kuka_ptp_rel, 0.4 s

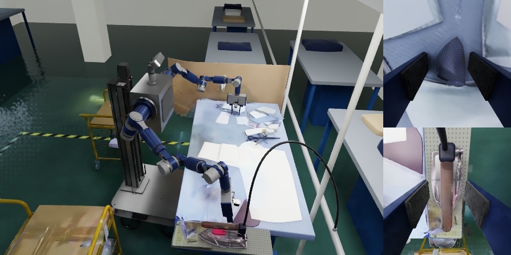R joints -27 58 110 -45 2 105 -43, 630 -621 177, 17 2 -98, 12 -99 0, 47. L joints -127 -53 117 -70 -45 94 84, 551 586 13, 1 0 -100, -100 3 -1, 53. Torso joints 507. Base. Head 6 52. Camera 651 -1523 1284, -18 80 -56, 97 22 0

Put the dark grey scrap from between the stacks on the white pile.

R: GRIP(46.4)
L: PTP_REL {A1 -0.31, A2 -0.09, A3 0.19, A4 0.56, A5 -0.10, A6 0.11, A7 0.16}
L: GRIP(0.0)
